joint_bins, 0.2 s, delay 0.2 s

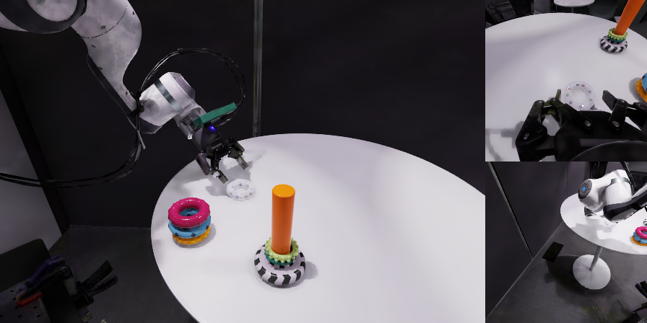R joints 12 46 7 -92 -61 111 -40, 656 27 53, 11 -77 -63, -99 -13 -3, 88. Camera 189 -489 481, 60 63 -48, 72 -70 -2

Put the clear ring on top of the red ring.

128 127 128 127 127 129 128 255
